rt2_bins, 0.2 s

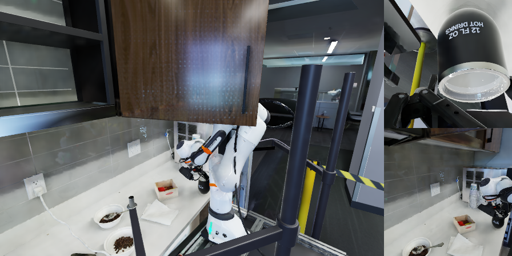R 257 -239 107, -20 -52 -83, 93 -36 0, 80. Camera -380 715 771, 60 -76 -25, -79 -62 0

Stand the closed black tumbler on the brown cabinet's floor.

0 131 128 151 128 126 139 133
